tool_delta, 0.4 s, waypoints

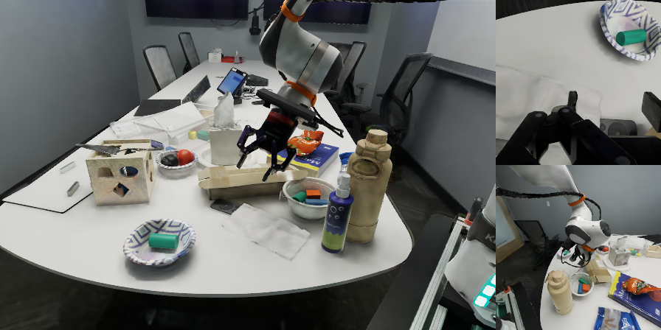R 18 325 617, -48 74 -46, -85 -29 43, 67. Camera 467, 1 44 90, 100 -3 0

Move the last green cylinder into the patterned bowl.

R398384421489519512501
